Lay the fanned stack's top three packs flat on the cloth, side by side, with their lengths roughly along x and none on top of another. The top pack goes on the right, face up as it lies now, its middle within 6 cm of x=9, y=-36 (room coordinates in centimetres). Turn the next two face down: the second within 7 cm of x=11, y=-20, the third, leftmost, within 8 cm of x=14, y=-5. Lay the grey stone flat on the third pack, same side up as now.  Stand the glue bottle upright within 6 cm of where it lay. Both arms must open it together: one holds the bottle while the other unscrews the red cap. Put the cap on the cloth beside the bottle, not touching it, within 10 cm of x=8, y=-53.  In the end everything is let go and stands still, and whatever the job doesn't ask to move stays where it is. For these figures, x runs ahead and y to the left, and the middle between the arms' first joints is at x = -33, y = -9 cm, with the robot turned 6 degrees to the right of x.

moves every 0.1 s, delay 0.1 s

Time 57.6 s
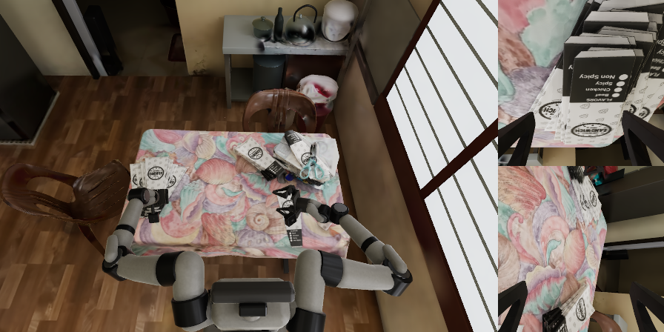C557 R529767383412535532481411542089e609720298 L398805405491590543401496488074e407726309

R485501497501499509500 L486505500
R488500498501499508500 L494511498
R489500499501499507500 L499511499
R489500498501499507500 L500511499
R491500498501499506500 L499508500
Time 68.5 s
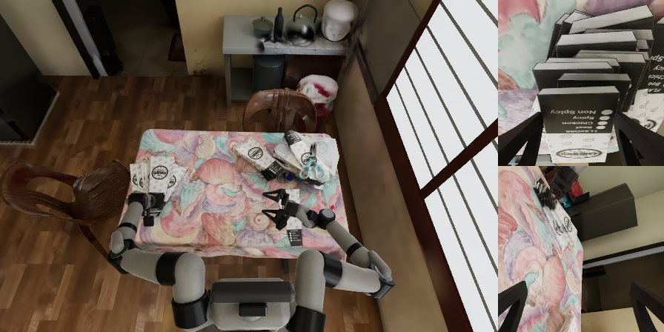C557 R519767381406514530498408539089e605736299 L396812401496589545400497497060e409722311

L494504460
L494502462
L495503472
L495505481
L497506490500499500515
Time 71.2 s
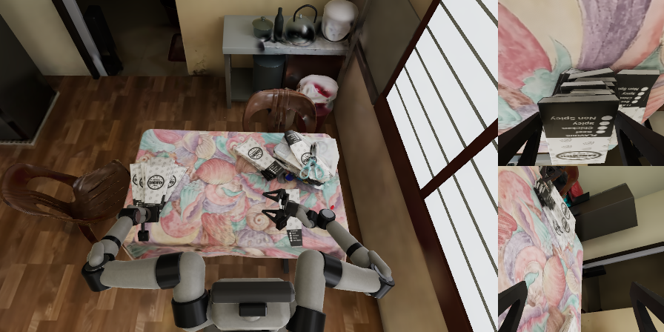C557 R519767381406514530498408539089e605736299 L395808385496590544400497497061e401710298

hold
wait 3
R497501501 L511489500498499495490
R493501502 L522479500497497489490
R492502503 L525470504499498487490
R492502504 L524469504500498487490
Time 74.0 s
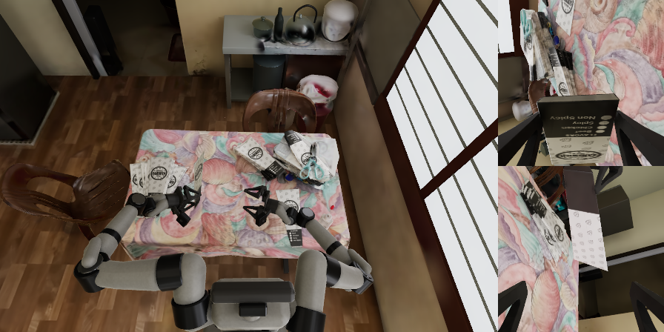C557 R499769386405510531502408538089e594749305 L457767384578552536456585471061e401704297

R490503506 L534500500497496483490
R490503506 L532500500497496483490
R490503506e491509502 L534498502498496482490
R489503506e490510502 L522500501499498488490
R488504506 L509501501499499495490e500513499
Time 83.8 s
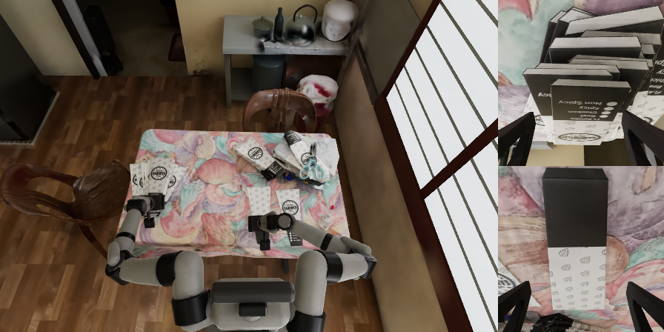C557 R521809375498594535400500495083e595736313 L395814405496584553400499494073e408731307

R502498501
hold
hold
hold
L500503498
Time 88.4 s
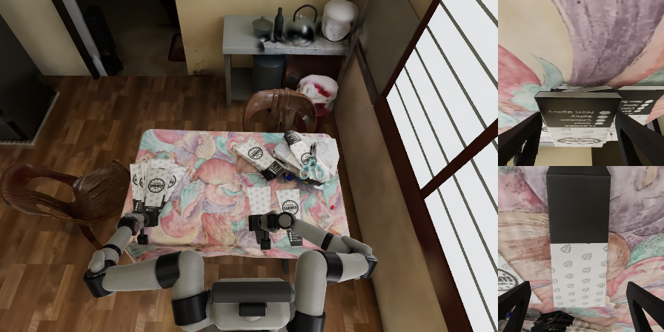C557 R522808375499594535400500495083e595735313 L393815386499584555400499500072e400718296

L500509498
L500507498
L500505498
L500502499500501500474
L500502498500501500474
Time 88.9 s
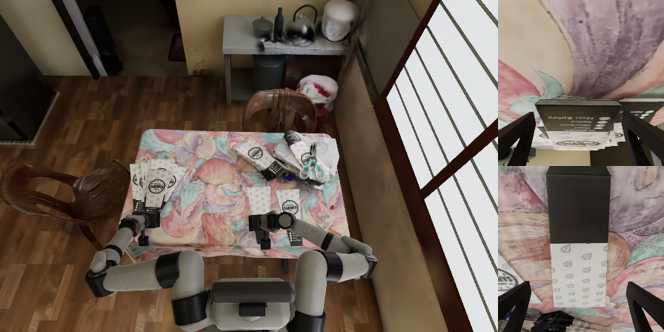C557 R522808375499594535400500495083e595735313 L393818385499584554400499499063e401719296

L500501498500500500485
L499501499500500500488
L500501500500500500488
L500501499500500500488
L499497499
L500493499
L500487500
L501483501
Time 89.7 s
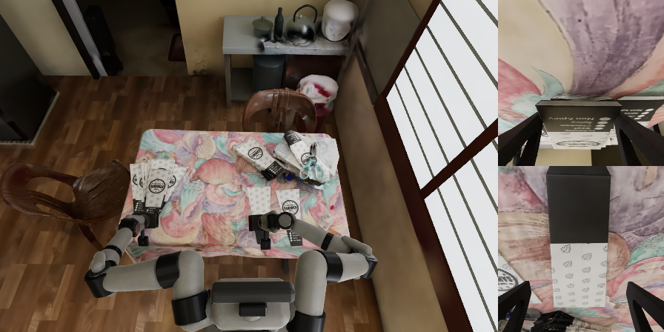C557 R522808375499594535400500495083e595735313 L393816385500584555400499500061e400718296

L500480500
L499476501
L498484501
L499493501
hold
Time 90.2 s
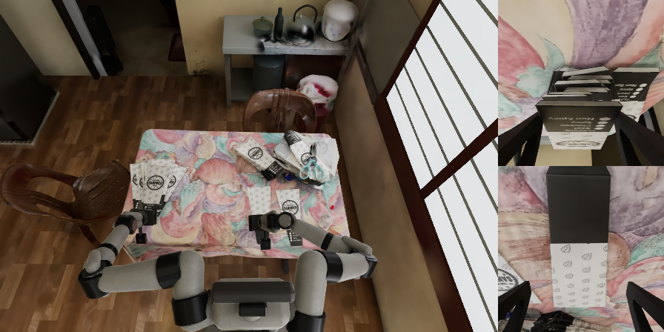C557 R522808375499594535400500495083e595735313 L393809386499583555400499500061e399713294

L502500499
L502500499
L502500498
hold
hold
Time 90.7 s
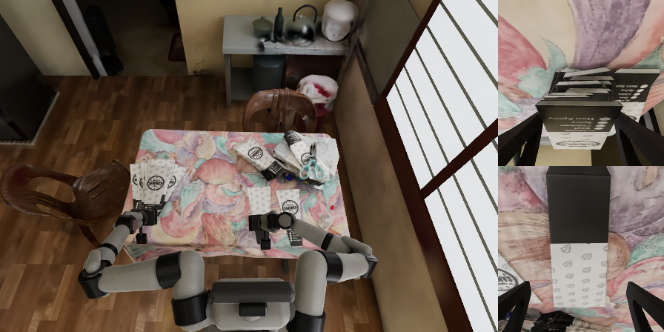C557 R522808375499594535400500495083e595735313 L394809385499584555400499500061e399712294

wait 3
R497494502499501506507 L512491500498499494490
R494489503497503513507 L525482500497498487490
R494489504498503513500 L523481503499498489490
R493491502498503513500 L522480502499498489490
R490489502497503516500 L527482498497497486490
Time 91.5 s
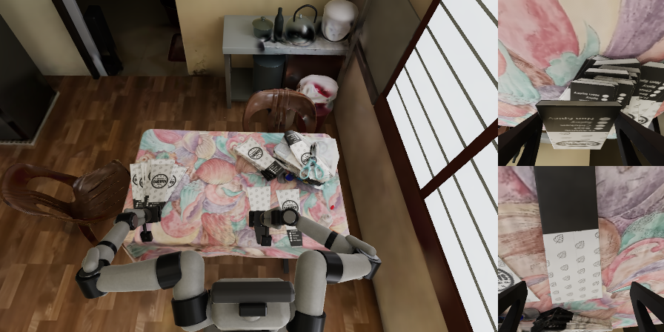C557 R520804377486593533401486498089e597733312 L402803385510585552401515495061e399709294

R493491502497502513500 L523484500498498488490
R494490504498503512500 L523482502499499488490
R491489503497503515500 L527481500498498486490
R494491504498503512500 L524483501498498489490
R495491504498503512500 L522484501499498489490
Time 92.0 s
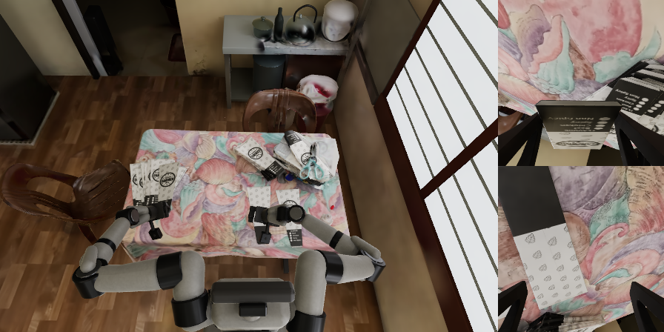C557 R516798379467590529407464503089e599732310 L415795385527583549407536491061e399705293

R492490503497503514500 L524484500498498487490
R493488505496504516500 L529483499497498485490e498501497
R493488505496504516500 L531481501498498485490e497502497
R493488504497504516500 L529484500498497486490
R492488503497503516500 L527491495496497486490
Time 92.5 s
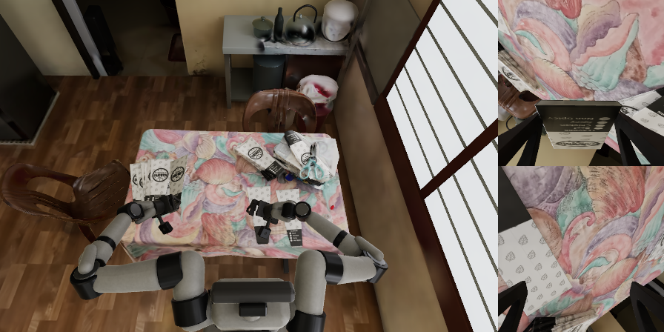C557 R512791380446580527419442510089e600731309 L429785386545575549419557486061e399704293

R493488504496503516500 L529488498496497485490
R493488504496504516500 L531486499497497485490
R492487504496504517500 L532486500497497484490
R491487504496503517500 L533486501498497484490
R492487505497503517500e497514496 L532487502498497484490
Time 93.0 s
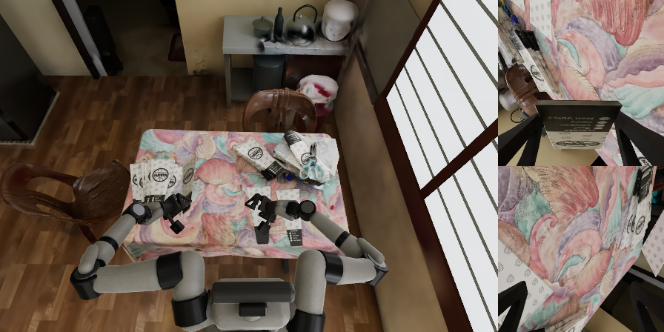C557 R509785382429565525438424519089e601734308 L443779384560565547438575477061e399705293

R490485504497503518500e497515496 L534487501498497484490
R488485502496504519500 L535487502498496482490
R489485504495504519500 L537487502498496481490e498519500
R490483506496504520500 L537489502497496481490e499523500
R490482507497504520500 L536495499496496482490
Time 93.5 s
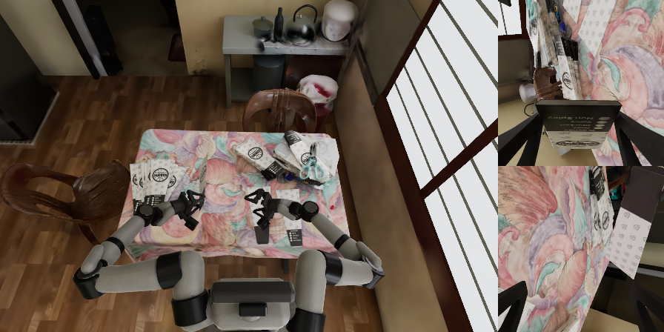C557 R505776385414543527464411528089e599739307 L461771385575545549465589472061e399710294

R486485505496504520500 L535498498495496482490
R483487506495504521500 L537493499496496481490
R474493510496504520500 L527493501498497486490
R469498511497504518500 L517497501499498491490e501518498
R473499508498502514500 L507499502500498495490e500514497
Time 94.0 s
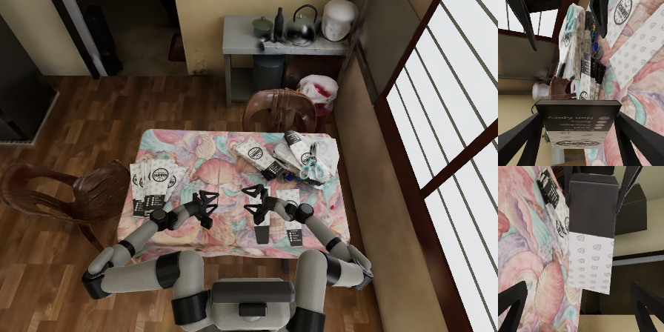C557 R496771389406516531495407536089e592748308 L475769384582529549489593465061e400718295

R478500506499501507500 L506500501500498496490
R481501506 L506500501499498497490
R482502506e485511504 L507497503500498496490
R485502506e486510504 L506498502500499497490
R488502505 L505499502500499497490
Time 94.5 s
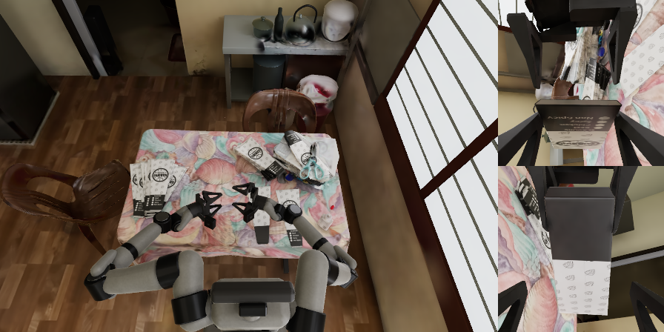C557 R486771391405510530502407536089e584755310 L478769384583525550494593464061e400722294

R492505505 L504499502500499497490e501512497
R493504504 L504499502500498497490e501513496
R493503504 L503501501
R493503504 L503502501499499498490
R493504503 L502499503
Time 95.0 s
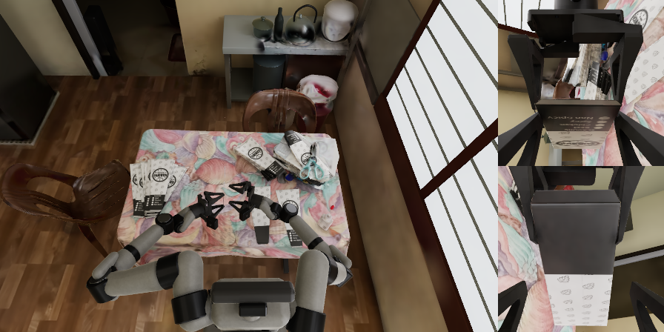C557 R484772393405510531502407536089e581757311 L480769384583522551498593463061e400725293

R493503503 L503499503500499498490
R495502503 L501500502
R497502502 L500500502
R498502502 L499501502
R498502502 L498501502e500506497
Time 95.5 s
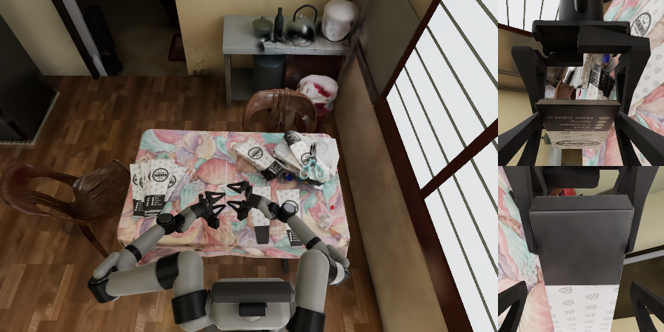C557 R482772393405510531502407537089e580757312 L481768384584521551499593463061e400726293

R499502502 L498501502
R499502502
hold
L500499502
L500499502
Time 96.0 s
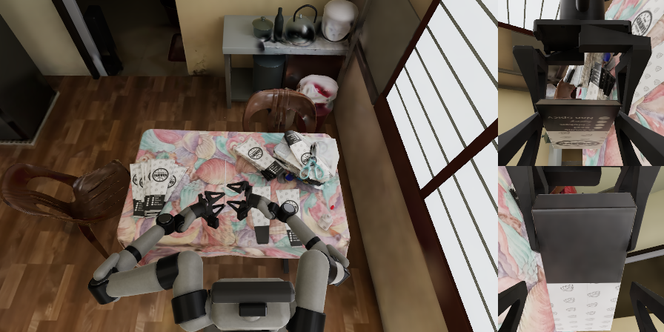C557 R482772393406510531502407537089e580757312 L481768385583521551500593463061e400727293

hold
hold
hold
hold
hold
